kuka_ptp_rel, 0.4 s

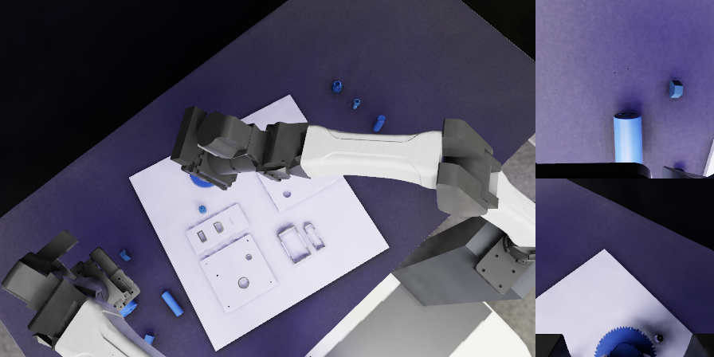R joints 34 140 119 -22 0 0, 514 99 60, 60 42 -68, 56 -83 -1, 30. L joints 16 126 107 -56 4 15, 431 377 68, 28 0 -96, 3 -100 0, 61. Camera 236 198 880, 22 -20 -95, -68 -73 0

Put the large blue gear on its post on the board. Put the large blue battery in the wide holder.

R: PTP_REL {A1 -0.07, A2 0.17, A3 -0.16, A4 0.31, A5 -0.02, A6 -0.03}
R: GRIP(0.0)
L: GRIP(61.1)
